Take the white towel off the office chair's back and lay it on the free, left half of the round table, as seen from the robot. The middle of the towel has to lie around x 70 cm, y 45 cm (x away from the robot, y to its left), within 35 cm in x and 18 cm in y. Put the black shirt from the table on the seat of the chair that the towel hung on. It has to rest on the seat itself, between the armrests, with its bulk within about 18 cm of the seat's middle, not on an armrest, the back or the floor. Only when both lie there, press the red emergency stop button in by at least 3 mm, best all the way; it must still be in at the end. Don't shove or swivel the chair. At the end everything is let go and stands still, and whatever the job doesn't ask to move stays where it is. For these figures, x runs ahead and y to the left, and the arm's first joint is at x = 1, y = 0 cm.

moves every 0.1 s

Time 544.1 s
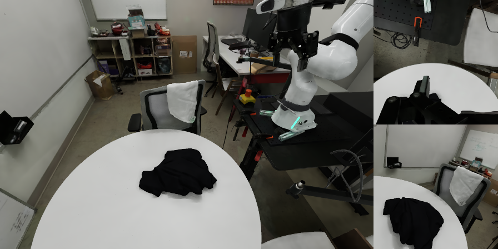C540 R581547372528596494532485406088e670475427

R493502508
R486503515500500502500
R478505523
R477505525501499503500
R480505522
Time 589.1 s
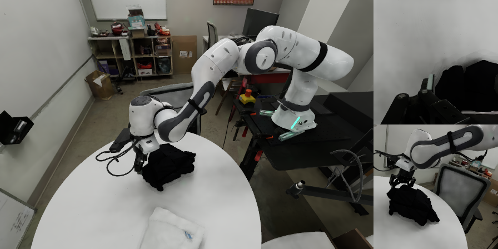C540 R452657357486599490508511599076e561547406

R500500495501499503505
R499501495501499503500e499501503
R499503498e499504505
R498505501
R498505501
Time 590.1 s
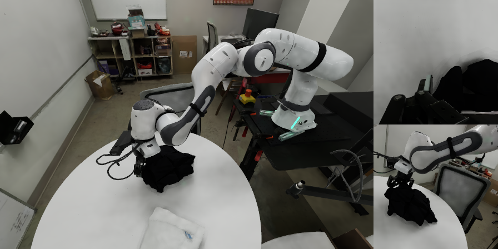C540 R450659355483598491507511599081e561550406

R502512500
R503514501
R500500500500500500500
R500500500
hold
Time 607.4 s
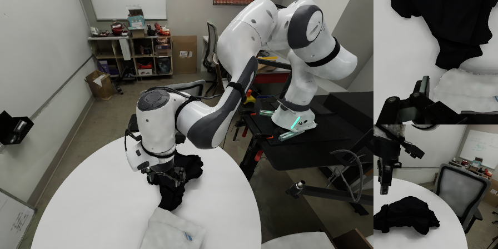C540 R483630323500600500597500478089e572521390

R501498499
R500498498
R501499498
hold
hold
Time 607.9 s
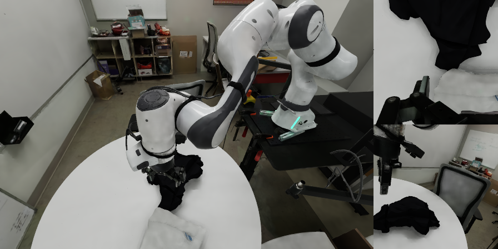C540 R483630323500600500597500476089e572521390

hold
hold
hold
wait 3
R499511500500503500500
R498522500500506500500
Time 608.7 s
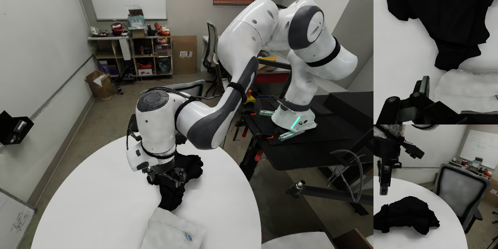C540 R483632323501600501596499474089e572522390

R496534499499507501500
R495536499499508501500
R497525500500506501500
R497520499500504500500
R498520498500504500500
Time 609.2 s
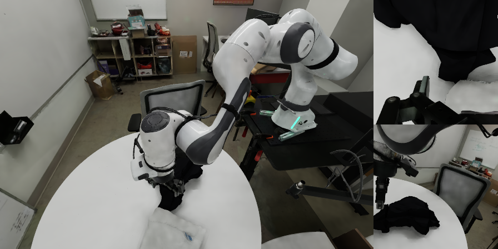C540 R482646323501600500593500463089e570531387

R498526500
R498525499
R498513498
R498509499
R499511500
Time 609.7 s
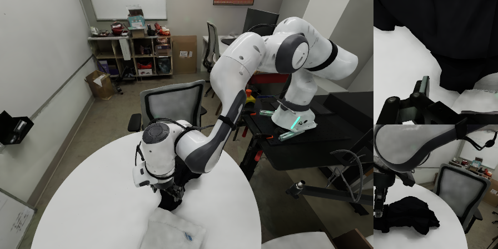C540 R482655323501600500592499462089e569537386

R500515500
R498511499
R498507500
R498506500
R499509500
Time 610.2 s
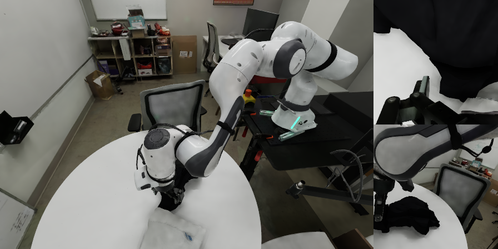C540 R482660323501600500592499462089e569541385

R499509499
R499508500
R499506500
R499503500
R499502500
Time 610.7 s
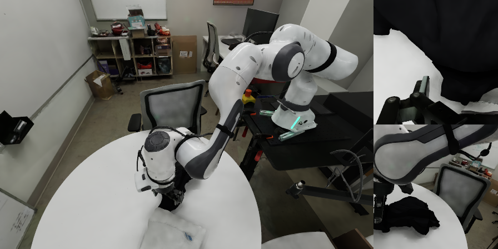C540 R482662323501600500592499462089e569543385

R500502500
R500503500
R500503500
R499502500
hold
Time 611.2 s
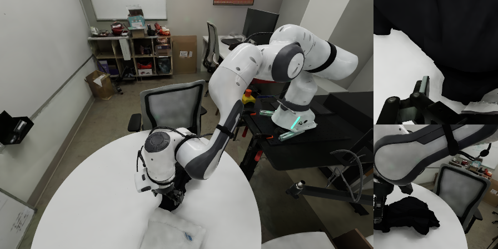C540 R482662323500600500592500462089e569543385

hold
hold
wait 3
R501502500500502500500
R501504500
R502506500
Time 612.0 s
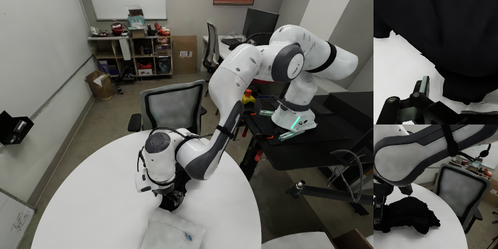C540 R482663323500600500592500460089e569544385

R502506500
R501507501
R501507501
R502508501
R502509502
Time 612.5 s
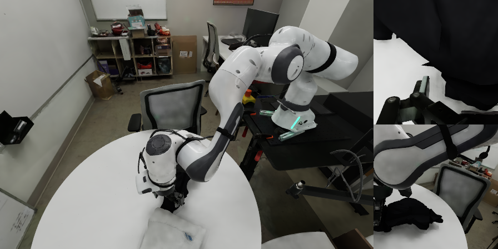C540 R483665322500600500592500460089e569545385

R501508503
R500506503
R499504503
R500504503
R500504503
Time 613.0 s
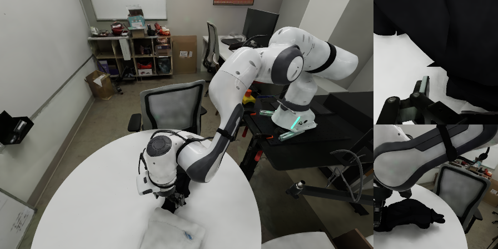C540 R483665322500600500592499460089e569545384

R500504503
R500504503
R500504503
R500504503500500500460
R500504503500500500460
R500504504501500500460
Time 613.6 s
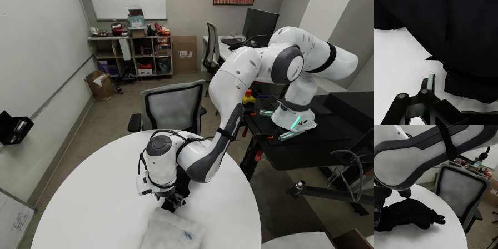C540 R483665320501600499592499460071e569545384

R500506507501500500460
R498507509502500501460
R498507509501500501460
R500508507501500501460
R500508507501500500460
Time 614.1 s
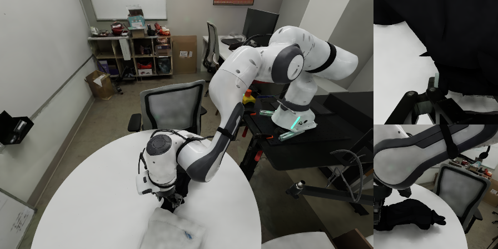C540 R483664321500600499592499460062e569545385

R500508507
R500508507
R500508506
R500508506
R500508506
R500508506
R500508506
R500508506
R500508506
R500508506
R500508506
R500508506
R501502509
R502496512
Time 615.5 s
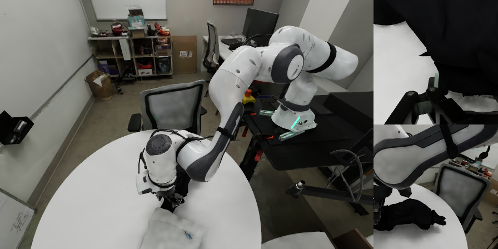C540 R483664322501600499592499460062e569543385

R504489515
R505483512
R505478509
R504476508
R504476508500500500460
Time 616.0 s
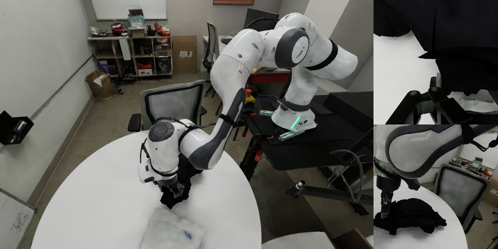C540 R485656328500600500592500460058e569533388

R505476509500500500460
R504484505499500500460
R502493501
hold
R499499498
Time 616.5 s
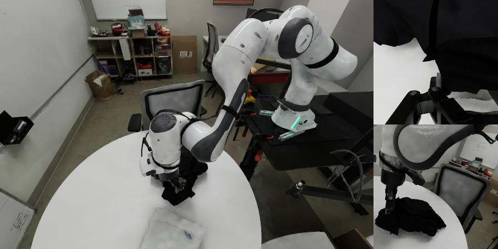C540 R486652330501600500592499460058e570527390

R498496499
R499496499
R500498500
hold
hold
hold
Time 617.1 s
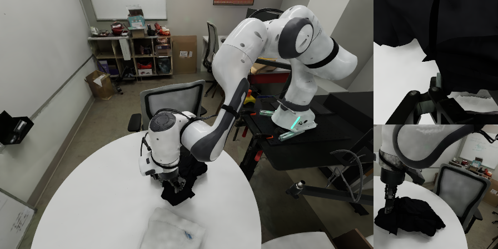C540 R486651329500600499592499460058e570527391

hold
hold
hold
R499490506501502500490
R498480512501505500490
R497468518500508500490
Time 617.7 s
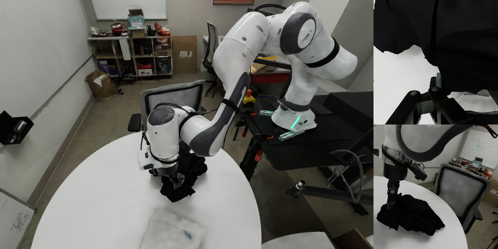C540 R485645333500600500589500455058e571523392

R497464520500509500490
R497465522500509500490
R497465521500509500490
R497465521500509500490
R497464521501509500490
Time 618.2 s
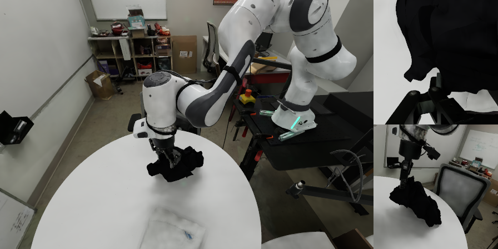C540 R482626344500600500580500440058e576509398

R498469517501508500490
R498474515500507500490
R499488508500504500490
R500497503
R501503497
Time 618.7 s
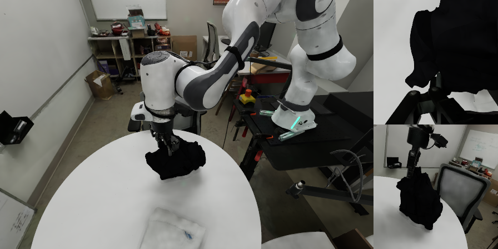C540 R482617349500600500575500434058e579503401

R499502498
R498500500
hold
hold
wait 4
R497492507500503500490
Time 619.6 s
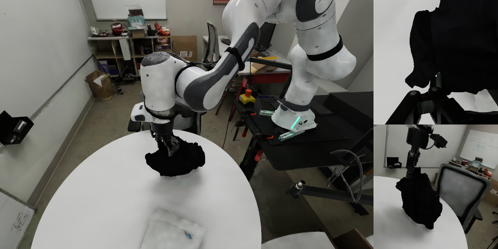C540 R482617349500600501575500434058e579503401

R494484513499506501490
R492472523499509501490
R493467527499512501490
R492465529499513501490
R491466528499513501490
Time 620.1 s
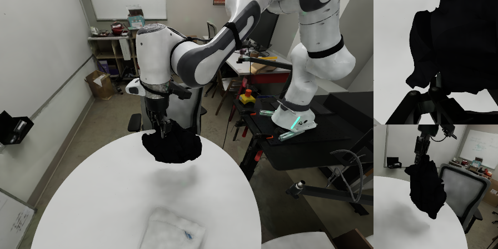C540 R476602362497600499560502420058e583497406

R492467528499512501490
R491466527499512501490
R491465528499513501490
R491465528499513501490
R491466527499513501490
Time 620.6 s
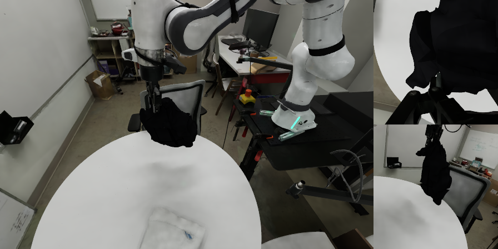C540 R470583377493600499538502408058e587492410

R491466527499513501490
R490466528499513501490
R490465528498513501490
R495480515499507500490
R501494503
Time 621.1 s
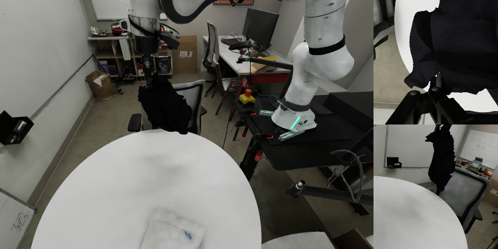C540 R465569389491600499520501402058e589490414

R502504495
hold
R500499502
hold
hold
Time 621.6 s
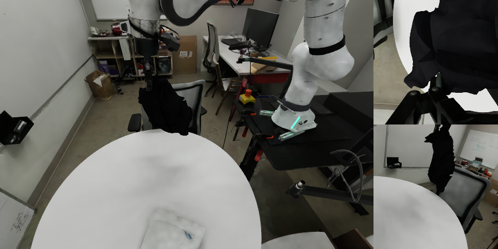C540 R466570388491600499520501402058e589490413

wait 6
R502491507
R503483515
R507470526500499499490
R508464531
R509459534500500498490
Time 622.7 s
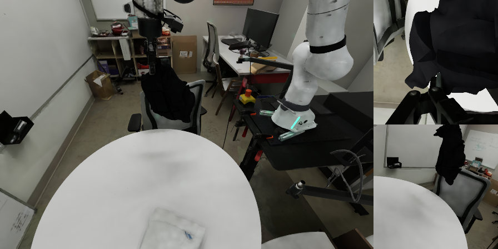C540 R469556400492600500521501402058e593486417

R509459535
R508460535499499498490
R508460535
R507463539
R506466542501499500490
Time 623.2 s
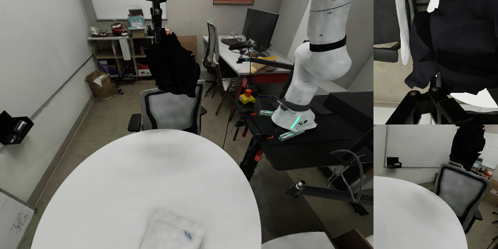C540 R473535420494600499522500402058e596483422

R503478539501499501490
R500486533500499502490
R499490530
R499493521500500501490
R499495522501500502490
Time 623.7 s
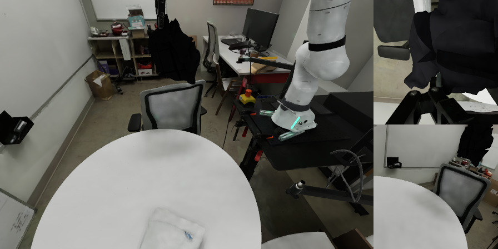C540 R474528436491600499523501403058e597483426

R497498527501499503490
R498497538501499504490
R499497525
R498498520500499502490
R497498526501499503490
